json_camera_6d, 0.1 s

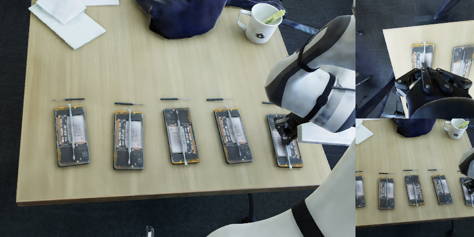R 280 55 1038, -19 54 82, -98 -7 -18, 5. Camera 850, 19 -54 -82
{"arm": {"position": [0.280, 0.055, 1.038], "rotation": [0.039, 0.839, -0.543, -0.982, -0.069, -0.177], "gripper": 0.005}}

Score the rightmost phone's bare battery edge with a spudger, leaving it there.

{"arm": {"position": [0.281, 0.054, 1.039], "rotation": [0.038, 0.839, -0.543, -0.982, -0.071, -0.177], "gripper": 0.000}}
